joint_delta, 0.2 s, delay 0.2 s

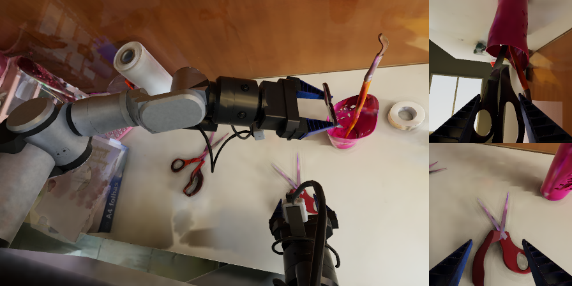R joints 46 -19 22 -130 0 23 -89, 218 -171 45, 77 19 -62, 24 -97 0, 79. L joints -77 27 -76 -81 -78 -20 116, 378 -236 214, 7 -85 -53, 98 15 -11, 61. Camera 155 -209 703, 28 38 -88, 12 -93 -36

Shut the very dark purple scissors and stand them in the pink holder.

R500500500500500500500499 L531469516545519488558460
